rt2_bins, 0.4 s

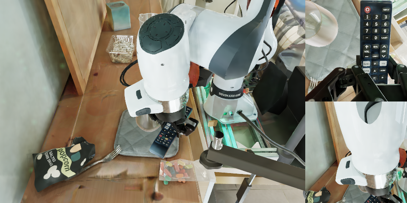R 240 317 135, -11 -29 -95, -87 50 -5, 42. Camera 286 736 610, 1 -75 -67, -100 -2 0

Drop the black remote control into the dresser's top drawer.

0 82 80 103 122 137 202 249
